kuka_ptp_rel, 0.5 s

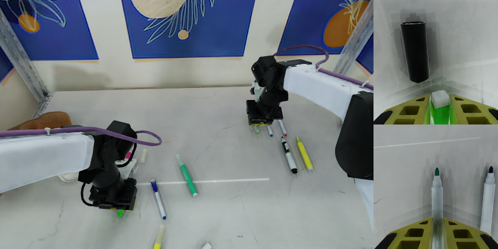R joints 11 142 125 -58 3 15, 535 -215 26, 24 0 -97, -7 -100 -2, 8. L joints -21 102 60 -48 3 -13, 274 191 16, -3 -4 -100, -13 -99 5, 14. Camera 40 38 560, 68 -3 -73, -4 -100 0

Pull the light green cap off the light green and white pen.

R: PTP_REL {A1 -0.11, A2 0.09, A3 0.05, A4 -0.21, A5 -0.36, A6 -0.16}
R: GRIP(0.0)
L: PTP_REL {A1 0.19, A2 -0.04, A3 -0.01, A4 -0.15, A5 0.17, A6 0.21}
L: GRIP(0.0)
